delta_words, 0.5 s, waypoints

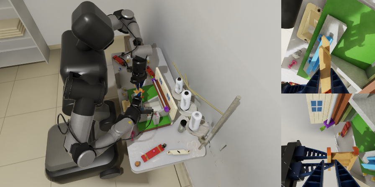R -5 889 650, 28 18 94, -6 98 -17, 18. L -11 895 706, -5 98 -17, 73 15 67, 15. Camera 1085, 0 80 59, 100 0 0

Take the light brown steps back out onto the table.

R right 7 down 3 away 23 tipaway 0 open 1 L right 0 close 15
